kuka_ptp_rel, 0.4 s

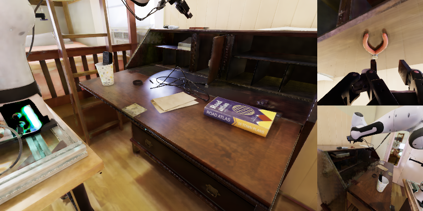R joints 36 49 -55 -70 12 142 40, 873 -57 314, 56 -46 -69, 63 78 -1, 35. Camera -31 -639 268, 65 60 -46, 68 -74 -1

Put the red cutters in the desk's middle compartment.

PTP_REL {A1 -0.04, A2 -0.07, A3 0.12, A4 -0.08, A5 -0.14, A6 0.08, A7 0.04}
GRIP(35.5)
